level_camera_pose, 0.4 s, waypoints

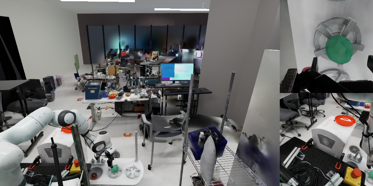R -248 1070 1048, 17 98 0, -5 1 100, 88. Camera 799, 0 34 94, 100 0 0
R438768512517598500495501600088

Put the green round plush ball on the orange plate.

R441783512517599500495500600088
